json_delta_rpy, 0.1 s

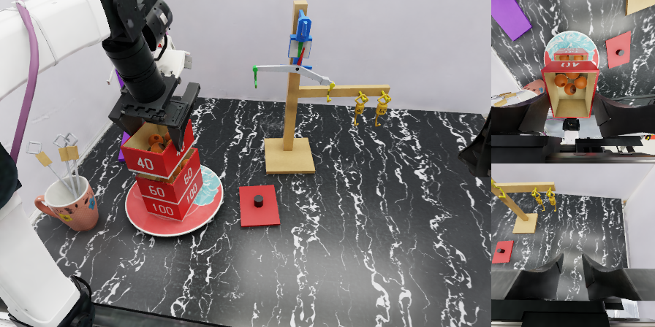R 334 -295 211, 92 13 -37, 14 -99 0, 42. L 321 251 196, 31 -5 -95, -15 -99 0, 82. Camera -106 12 552, 72 13 -68, 16 -99 -2

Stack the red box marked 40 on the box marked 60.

{"left": {"position": {"x": 0.4, "y": 0.1, "z": -3.2}, "rotation": {"roll": 0.0, "pitch": 0.0, "yaw": -0.1}, "grip": 0.74}}
